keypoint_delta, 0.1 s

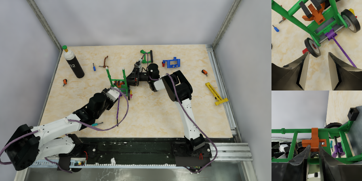R -102 849 546, -100 0 4, 0 100 -2, 15. L -178 835 438, 33 43 84, 76 40 -51, 39. Camera 946, -3 87 49, 100 4 0

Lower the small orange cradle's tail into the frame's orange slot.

R500502502500514498500484499
